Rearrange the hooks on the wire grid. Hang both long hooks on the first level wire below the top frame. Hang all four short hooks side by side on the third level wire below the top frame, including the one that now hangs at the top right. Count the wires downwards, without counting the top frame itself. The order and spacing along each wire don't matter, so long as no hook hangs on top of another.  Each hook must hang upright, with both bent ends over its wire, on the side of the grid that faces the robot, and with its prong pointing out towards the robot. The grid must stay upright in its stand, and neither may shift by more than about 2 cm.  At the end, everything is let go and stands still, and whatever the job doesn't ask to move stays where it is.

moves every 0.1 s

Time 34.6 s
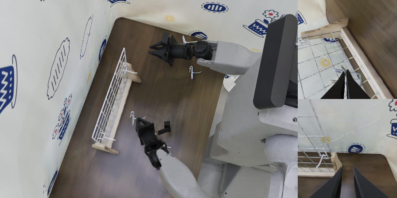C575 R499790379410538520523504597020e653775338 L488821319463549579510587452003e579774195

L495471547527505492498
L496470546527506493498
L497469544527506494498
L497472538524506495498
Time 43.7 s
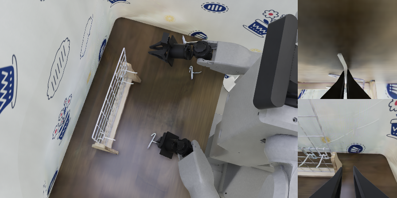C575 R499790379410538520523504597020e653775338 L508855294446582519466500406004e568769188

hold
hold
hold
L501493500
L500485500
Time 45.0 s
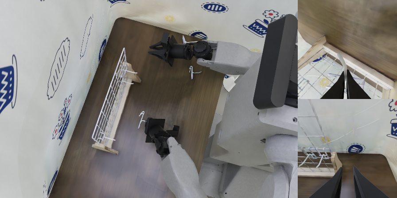C575 R499790379410538520523504597020e653775338 L497824316468575558485557419004e563769188

L485454526524498488497
L486453525524499489497
L488453523525499489497
L487452522525499489497
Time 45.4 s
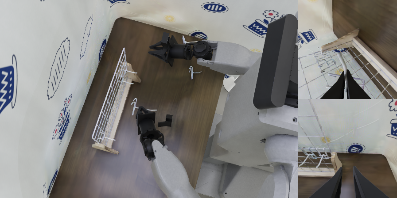C575 R499790379410538520523504597020e653775338 L490804326478553582499584445004e562770190

L487453521524499489497
L488454520524500489497
L488456518522500491497
L488459516520499492497
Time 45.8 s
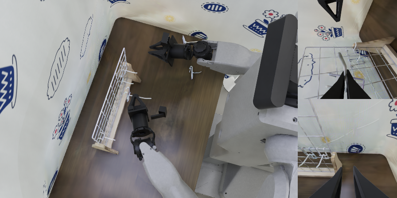C575 R499790379410538520523504597020e653775338 L486785333483526595514596476004e562773195

L489466513517500493497
L489471512514500494497
L488480509509500497497
L488485507506500499497
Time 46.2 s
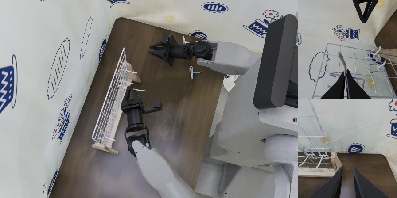C575 R499790379410538520523504597020e653775338 L481775338484510598521598493004e561775201

L493493503
L497497501
hold
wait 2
L496501502501499501497
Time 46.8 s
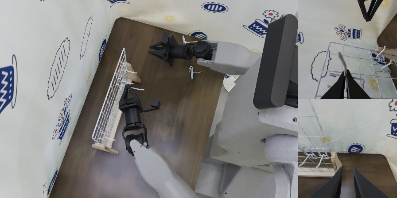C575 R499790379410538520523504597020e653775338 L480774338484508598521598495004e560776202

L492501504502497503497
L490501505501498502497
L490500504
L490500502
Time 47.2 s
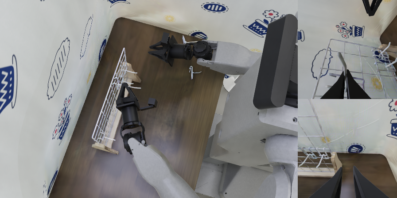C575 R499790379410538520523504597020e653775338 L476774340481506598519598497004e559776205

L493502502
L497507501
L500511501
L500513500500500501497
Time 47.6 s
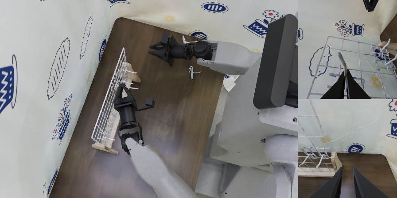C575 R499790379410538520523504597020e653775338 L474777340481506598519598498004e558777206

L500514501500500502497
L500509501
L500504500
L500501500
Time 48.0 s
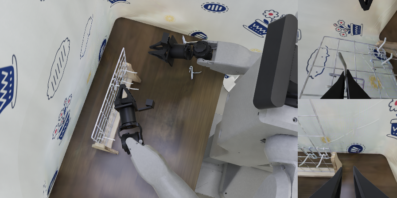C575 R499790379410538520523504597020e653775338 L474779340481506598517598498004e558777206

hold
L500501500500500500517
L500500500500500500517
L500500500500500500514
hold
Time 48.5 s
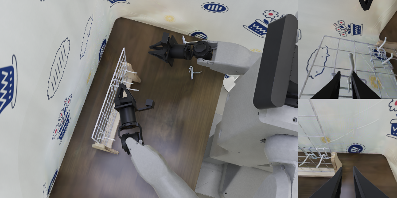C575 R499790379410538520523504597020e653775338 L474779340481506598517598498019e558777206

hold
hold
hold
R510506504507498500500 L507500488
R521511507513496500500 L514500476
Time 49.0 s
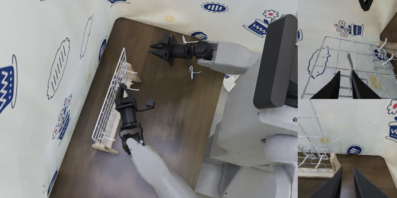C575 R500789380409535521522499597020e655773340 L476778339481504598517599499020e560776205

R538525513519493497500 L514506464503494494500
R549535518523491495500 L509512460505488488500
R534527513515494495500 L508512474504491490500
R534528515511495493500 L506512476506490488500
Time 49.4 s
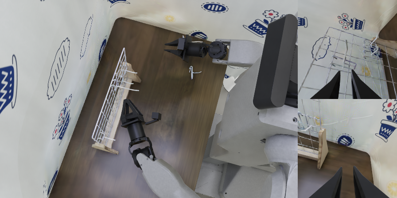C575 R516800387409535522513473595020e671764352 L479782325470502595529595507020e573774196

R537529521514495492500 L496509467509484483500
R546540527513496486500 L489508459511480481500
R550550532508499481500 L497517463510482480500
R543547531502503479510 L497515466511482479500
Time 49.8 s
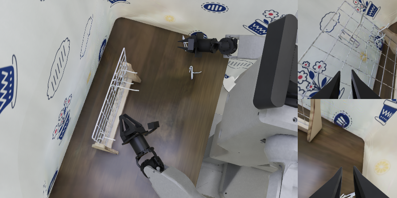C575 R533815398417549525504459591022e678757359 L474785310446500584547583531020e587774195

R538546531497506477510 L494510465511481480500
R531542530492508476506 L493508464511481481500
R525539530490510476500 L493509464512481481500
R515533527490510480500e478517509 L493508464513481481500
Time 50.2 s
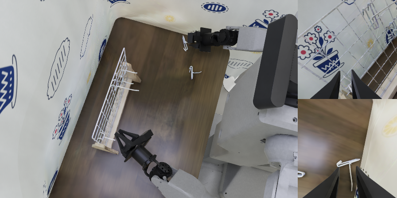C575 R546833409442577526502469595029e676758363 L470788295425505566554561557020e601774200

R509528523490510483500e475519508 L494508465512481480500
R505525518491509486500 L494506465512481480500
R503524514492507488500 L494503465513482481500
R501520510495505492500 L496502466514482482500
